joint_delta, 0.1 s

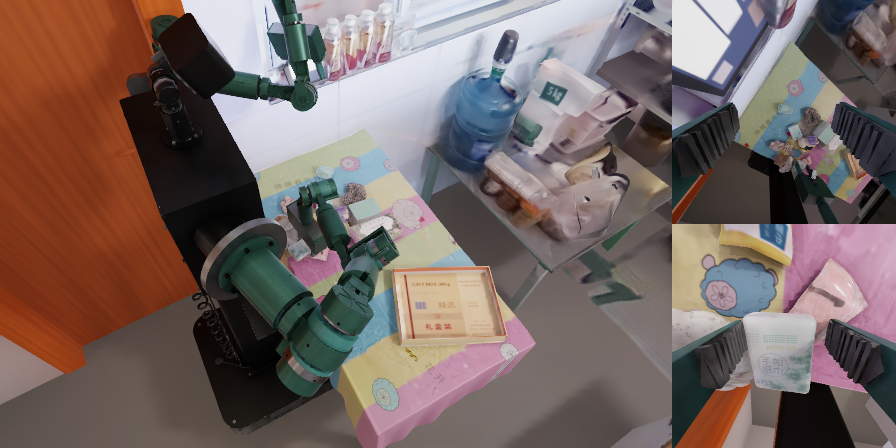R joints -51 114 20 -48 28 77 73, 203 77 36, 4 11 -99, 15 -98 -11, 67. L joints 8 107 -118 -108 77 143 17, 397 434 397, 28 -1 -96, 60 -78 18, 80. Camera -75 -649 1230, 27 52 -81, 89 -46 0

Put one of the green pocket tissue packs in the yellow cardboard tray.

R499500501503500496499501 L500496500499500501503500
